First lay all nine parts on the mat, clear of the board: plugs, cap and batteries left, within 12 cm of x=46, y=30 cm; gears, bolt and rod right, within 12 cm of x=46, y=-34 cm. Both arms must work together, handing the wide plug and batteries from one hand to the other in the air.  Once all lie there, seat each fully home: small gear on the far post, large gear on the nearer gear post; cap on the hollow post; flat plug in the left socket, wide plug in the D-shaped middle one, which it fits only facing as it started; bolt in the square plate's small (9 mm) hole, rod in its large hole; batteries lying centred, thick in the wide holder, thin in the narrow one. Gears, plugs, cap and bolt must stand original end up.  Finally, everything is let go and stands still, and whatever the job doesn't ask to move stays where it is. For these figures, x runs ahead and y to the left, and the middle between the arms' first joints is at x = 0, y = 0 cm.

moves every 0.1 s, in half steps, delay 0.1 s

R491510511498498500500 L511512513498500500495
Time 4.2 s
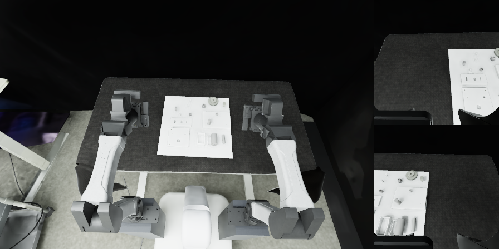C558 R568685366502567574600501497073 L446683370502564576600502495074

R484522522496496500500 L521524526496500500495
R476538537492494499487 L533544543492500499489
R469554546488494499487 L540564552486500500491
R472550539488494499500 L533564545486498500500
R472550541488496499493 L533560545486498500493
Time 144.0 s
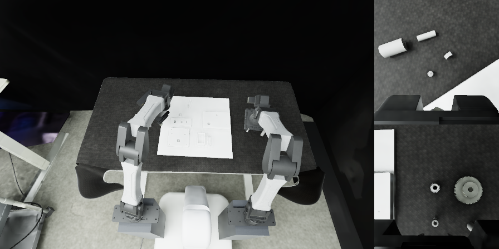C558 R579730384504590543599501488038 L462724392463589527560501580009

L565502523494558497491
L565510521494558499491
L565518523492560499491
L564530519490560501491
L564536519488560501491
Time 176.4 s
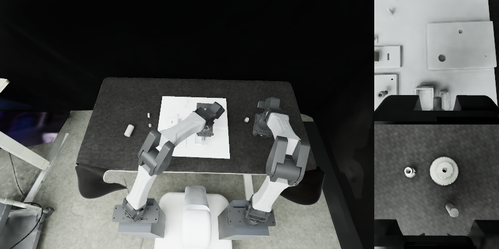C558 R589729374509594534598499478036 L519729373503591541600501492012

R536492512514510500500 L513496505504494498490
R535496508512510501500 L512498501
R529498509512508501500 L514500498
R521498510510508501500 L512498499
R515496510508506501500 L508498501
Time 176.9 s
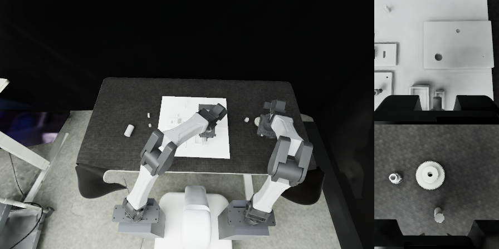C558 R595731375512592537596499472036 L522729372502591541600501494012

R511492511508504501500 L508500503
R509490511508502501500 L508506503
R507488511508502499500 L510510501
R505486511508502499500 L510512501
R505486511508502499500 L508508501
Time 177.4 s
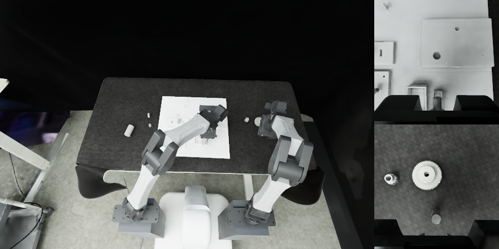C558 R596732374512592537596499471036 L523731372502591541600501494012

R505486511508502501500 L504506502
R505488508506500499500 L500504502
R503488506 L500504502
R501488506
R501490506
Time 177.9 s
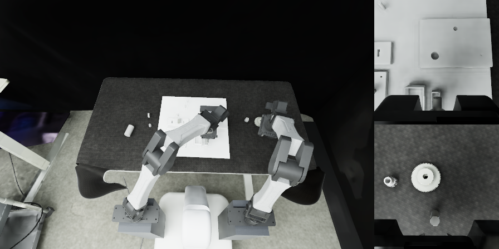C558 R596732375513592538595499470036 L524731372502591542600500494012

R500490504
R500490504 L498504498
R500490504 L498504498
R500490504 L496504496
R502490504 L496504496
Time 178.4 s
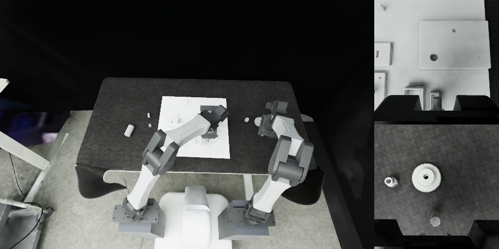C558 R596732375512591539596500470036 L524731373503591542600499495012

R502490504 L496504496
R502492502 L498500498
R502494502
R500496502
hold
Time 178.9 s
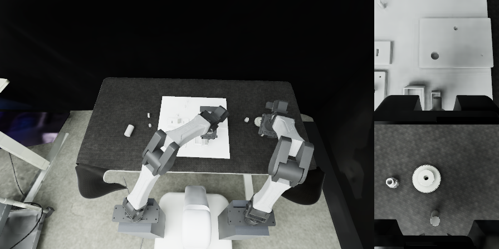C558 R596731376512591539595500470036 L524732372502591542600500495012

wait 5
L500496502
hold
hold
hold
L500500502
L498502502500498500490
L496506502498498502490
L496508500
L496510500498500504490
L494514501
L494516501
L494518501497500506490
L496520498497500506490
L496522500497500506490
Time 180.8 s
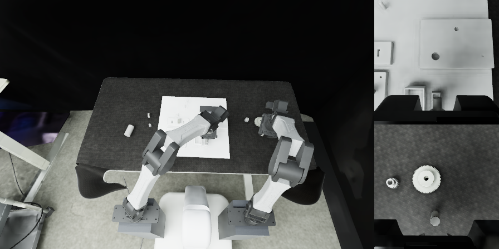C558 R596731376512591540596500470036 L523732372501591542600501495012

L496522500496500504490
L496522500
L498522498
L498524498496500504490
L496524498494500505490
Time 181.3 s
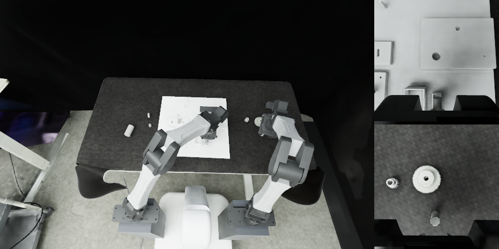C558 R596731376512591540596500470036 L523733373501591542600501496012

L496524498494500505490
L498522498496500504490
L498518498
L498518498
L498516498
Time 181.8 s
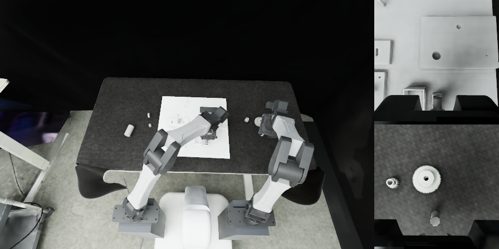C558 R596731376512591540596500470036 L523735372500591542600502496012

L498510500
hold
hold
hold
R502494514 L502500500
R503488530
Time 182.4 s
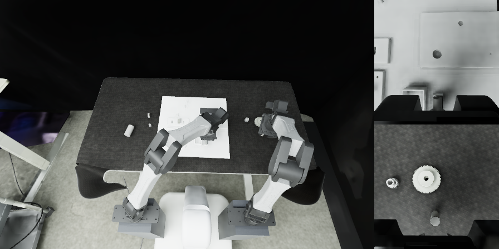C558 R596730376512591540596500470036 L523736372499591541600503496012

R506492536 L500502502
R505512528
R501540506490500503500 L500504502
R498552498489500505500 L502506502
R498556496490500503500 L502504500
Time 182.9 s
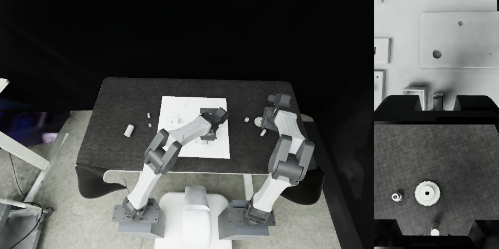C558 R598726382514589543596500470036 L523736372499591541600503496012

R498556498492500503500 L502504500
R495556494490500503500
R495562487489500505500
R494564485487500505500
R492564483487500505500
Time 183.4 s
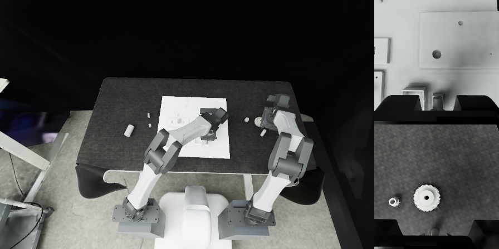C558 R599728385514588545596500470036 L523737372499591541600503496012

R492566481487500505500
R492566479487500505500
R489560475487500505500
R489556475487500505500
R491552477487500505500
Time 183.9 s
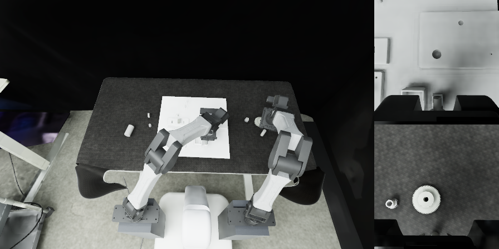C558 R599731386514588545596500470036 L523737372499591541600503496012

R491550477487500505500
R491550477487500505500
R491548477487500505500
R492542481489500505500
R493524489494500503500
